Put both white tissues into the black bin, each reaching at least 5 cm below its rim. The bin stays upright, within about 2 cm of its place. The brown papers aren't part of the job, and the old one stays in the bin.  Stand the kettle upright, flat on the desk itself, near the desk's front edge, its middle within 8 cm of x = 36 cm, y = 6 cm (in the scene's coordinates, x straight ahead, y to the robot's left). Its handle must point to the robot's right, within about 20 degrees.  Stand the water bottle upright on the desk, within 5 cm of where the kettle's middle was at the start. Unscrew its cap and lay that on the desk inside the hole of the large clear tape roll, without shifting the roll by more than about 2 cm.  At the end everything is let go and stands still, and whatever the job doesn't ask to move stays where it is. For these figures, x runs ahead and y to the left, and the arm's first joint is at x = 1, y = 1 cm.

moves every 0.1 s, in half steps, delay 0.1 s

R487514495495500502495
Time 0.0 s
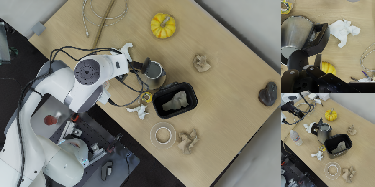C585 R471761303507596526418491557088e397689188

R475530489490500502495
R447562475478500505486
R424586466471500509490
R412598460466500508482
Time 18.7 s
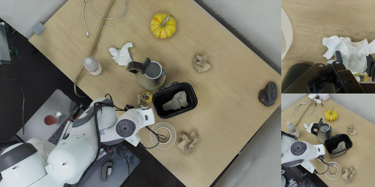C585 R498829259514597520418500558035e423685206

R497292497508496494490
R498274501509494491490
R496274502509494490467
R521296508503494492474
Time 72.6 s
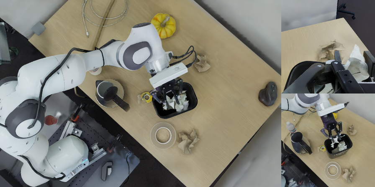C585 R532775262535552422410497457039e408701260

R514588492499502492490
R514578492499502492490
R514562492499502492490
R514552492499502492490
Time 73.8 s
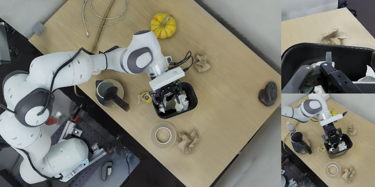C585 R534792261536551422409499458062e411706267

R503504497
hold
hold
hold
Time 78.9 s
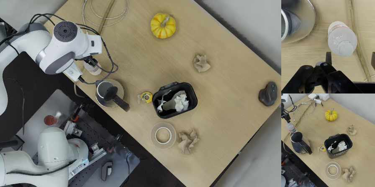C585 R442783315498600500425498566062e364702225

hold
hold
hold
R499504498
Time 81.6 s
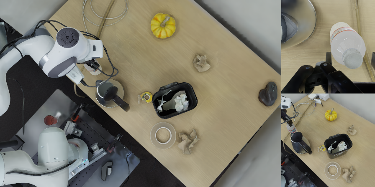C585 R442793314499600500425499566062e363704227

R500496500
hold
R500498496
R500498496
R500498496
R500498496
R500498496
R500498496
R500498496
R500498496
R500498496499500498460
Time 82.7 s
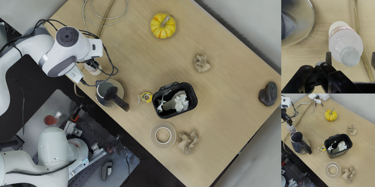C585 R442793314499600501425499566062e363703227

R501498497499500498460
R501498497499500498460
R501498497499500498460
R501498497498500496468
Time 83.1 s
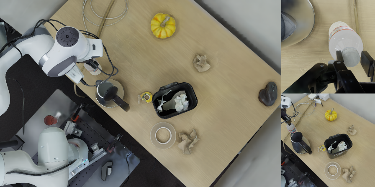C585 R442792314499600501425499566030e363703227

R501498497499500498474
R501498497499500498474
R502500499499500498474
hold
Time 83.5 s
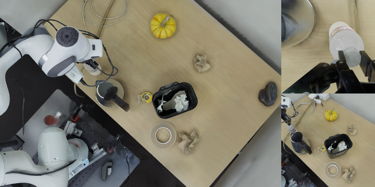C585 R442792314500600500425500566027e363704227

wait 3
R503482501
R503462503
R527444521500518500490
R550430539502536499490
R588446564501560502490
R616466580502576504490
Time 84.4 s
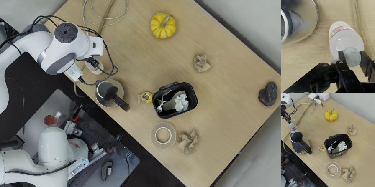C585 R448785317502600500435502576027e365704232

R641486575501588506490
R650496567502596510490
R651494536505598511490
R646488509508598512490
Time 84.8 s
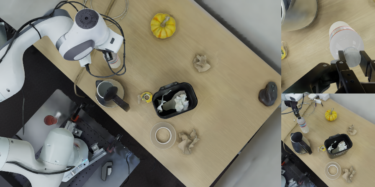C585 R468785323506600497471504596027e372706247

R632484476509592511490
R620484455511586510490
R611486440512582508490
R608490432512580508490
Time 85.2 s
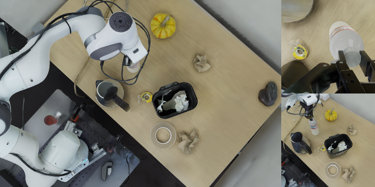C585 R491784316504600495519504598027e385707259

R596502440512570508490e574482513
R587514448512562508490e573484511
R554526478512542508490
R528534503514526507490
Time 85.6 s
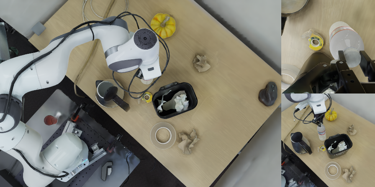C585 R507785302503600494552504585027e393707264

R507524525513512505490
R497512532514506502490
R496502530514504502490
R497496528514504502490
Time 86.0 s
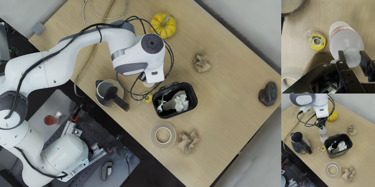C585 R510790300501600494558504582027e396708266

R498496525514504502490
R498496525514504502490
R496496521512502503490
R496496515511502504490
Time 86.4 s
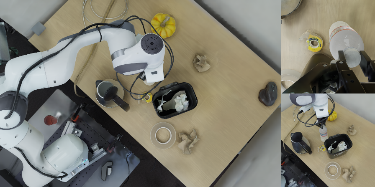C585 R510789303502600497559501581027e397707265

R495498509506500504490
R495500504
hold
hold
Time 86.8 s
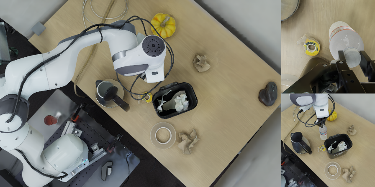C585 R510789304500600501559500581027e398705264

R499504498
R500504496
R502504495
R501502493
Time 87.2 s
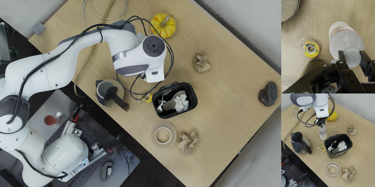C585 R509789305499600501559499581027e398705263

R503500492
R503500492
R504500494
R504500494
R504498494
R502498495
R503498497
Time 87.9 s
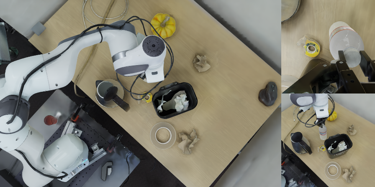C585 R509789304499600500559500581027e398705263

hold
hold
hold
hold
hold
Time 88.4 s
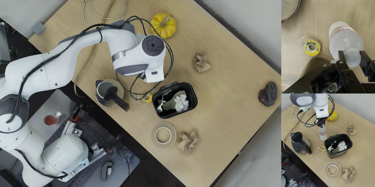C585 R509789304500600500559500581027e398705263

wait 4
R498508501
R496516502
R496526502
R499536503
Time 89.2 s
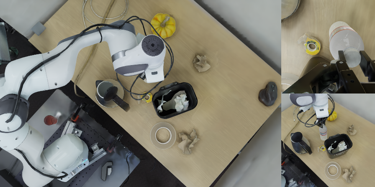C585 R509790303500600499559501581027e397706264

R499540503
R502540504
R504530505504490500490
R504522505504478500490
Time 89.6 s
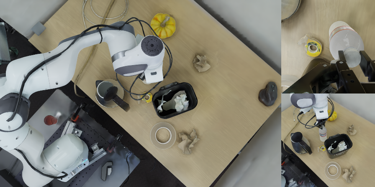C585 R509792303501600498559501581027e397706264

R502524505503444503490
R501524506503416503490
R498524505504388505490
R494524505503370507490e555432427
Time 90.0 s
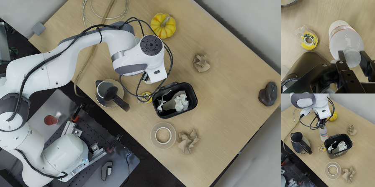C585 R511792303503600497529502596027e398704263

R488524508504360509490e567420409
R482524508506356513490
R476524511507354516490
R473524512507352516490
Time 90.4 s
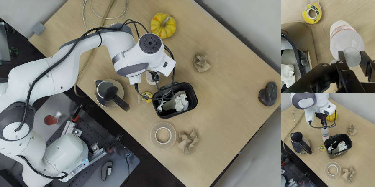C585 R513792302506600495469507595027e402699257

R472522515507352516490
R469520518506352515490
R469516518506352515490
R470514520506352515490e594458386
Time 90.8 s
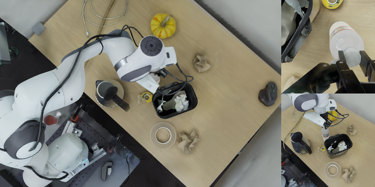C585 R513792302505600495409507542027e411691244

R471510519506364515490e584468399
R473506523509378516490
R478502525510402513490
R483496525509422511490
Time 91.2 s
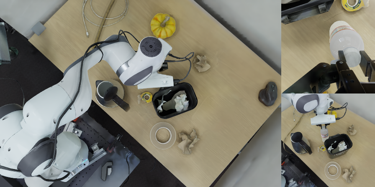C585 R511792301502600496402502481027e418688235

R486478524508448508490
R489462520506468504490
R489454520504480505490
R489448520504488505490
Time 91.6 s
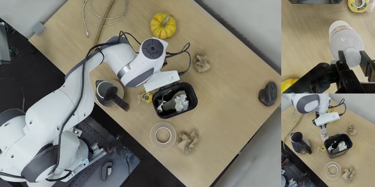C585 R510790301501600498407500464027e419687232

R491458519503490503490
R491470519505492502490
R490480517504492500490
R489486516503492503490
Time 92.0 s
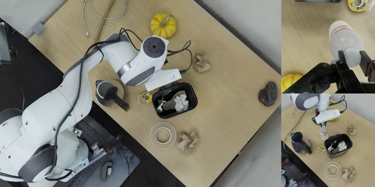C585 R510786302501600499407500463027e418687232

R489488516503492503490
R489488516503492503490
R491490515503494501490
R494490511
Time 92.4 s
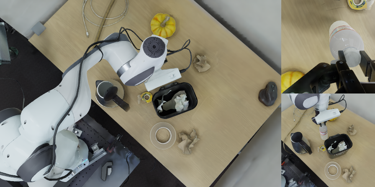C585 R509785303500600500408500461027e417687233

R496494506
hold
hold
hold
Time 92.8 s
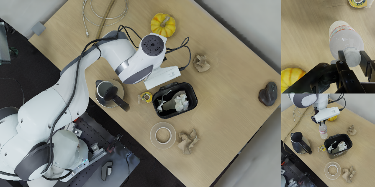C585 R509784304500600500409500460027e416687234

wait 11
R500504500501510502490
R500504500501522502490
R500506500501554502490
R500508500500580500490
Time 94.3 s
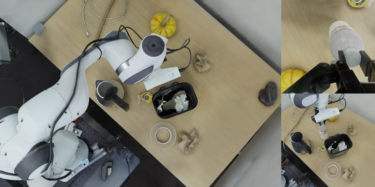C585 R509785304500600500406500465027e416687234

R500508500499608498490
R504508498497624497490
R506506495494634496490
R509508490491638495490
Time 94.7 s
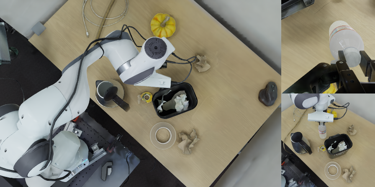C585 R508786305496600503401496516027e415688237

R508508488489640494490
R509508485489642494490
R510506487489642494490
R511506486489642494490
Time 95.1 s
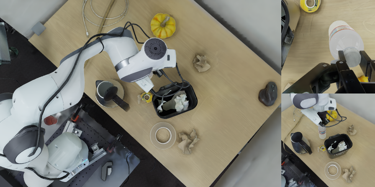C585 R508788306496600504443495582027e408693247

R511504486489632494490
R514502487489624494490
R515498489491600495490
R514494492493582494490
